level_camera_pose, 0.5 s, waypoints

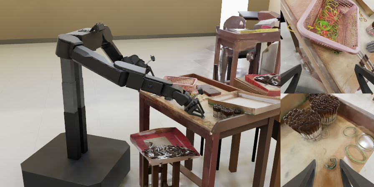R 321 671 1533, 77 62 -19, -23 0 -97, 44. L 85 630 2046, 72 63 -30, -5 -37 -93, 99. Camera 695, 0 34 94, 100 0 0
R580668633577562481477500403044 L521658762572563470495463407099

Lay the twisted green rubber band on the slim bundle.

R580671632576562482477499403044
